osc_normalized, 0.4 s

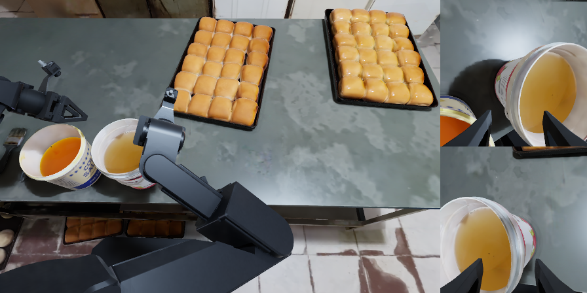R 368 -217 247, 49 34 -81, -5 -91 -41, 44. L 419 4 249, 21 -49 -84, -35 -84 41, 43. Camera 78 -391 754, 45 2 -89, 3 -100 -1

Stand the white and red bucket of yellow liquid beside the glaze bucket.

done
